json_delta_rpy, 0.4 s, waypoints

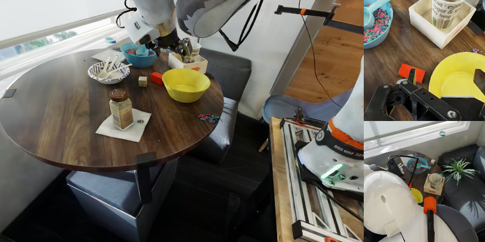R 585 -62 127, 3 -65 -76, -100 -9 3, 88. Camera 365 513 371, 19 -73 -66, -93 -34 11

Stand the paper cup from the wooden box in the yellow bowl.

{"arm": {"position": {"x": -17.1, "y": -144.0, "z": -14.0}, "rotation": {"roll": -19.3, "pitch": -3.2, "yaw": 1.0}}}
